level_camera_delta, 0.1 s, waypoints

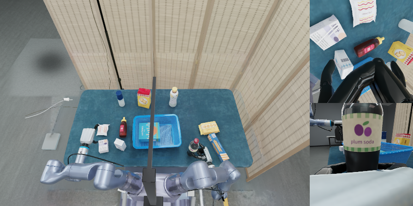R 255 1217 423, -93 -12 35, 35 1 94, 54, tips -14 89 124, -27 133 142, -29 79 91, -40 82 72, -55 80 61. L -411 1146 514, 45 79 42, 7 -50 86, 102, tips 21 69 138, 32 158 137, 32 78 86, 43 81 68, 57 78 58. Camera 1325, -1 83 56, 100 1 0

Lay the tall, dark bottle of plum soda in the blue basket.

R500497501501500500449t500500500
